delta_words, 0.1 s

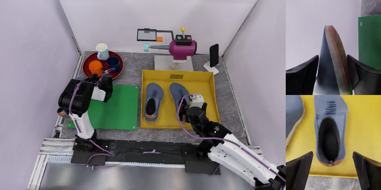R 259 769 348, -1 51 86, 100 -6 5, 83. L -361 794 526, -85 18 49, 13 98 -14, 59. Camera 903, 1 86 50, 100 -2 0

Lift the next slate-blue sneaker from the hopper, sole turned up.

R left 2 down 23 away 5 ccw 1 L left 4 down 14 near 2 tipnear 1 ccw 4 tipright 2 close 38
